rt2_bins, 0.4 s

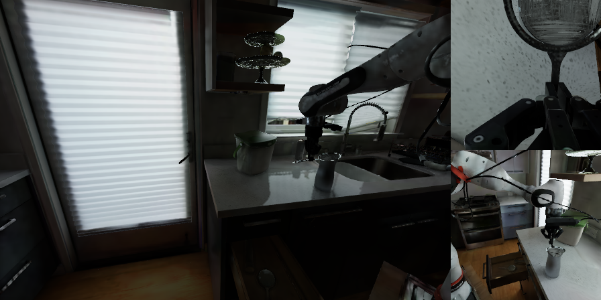R 506 -279 164, -4 -5 -100, -78 63 0, 9. Camera 137 550 437, 76 -58 -29, -60 -80 2

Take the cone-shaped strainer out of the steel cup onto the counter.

0 128 128 152 128 128 128 255
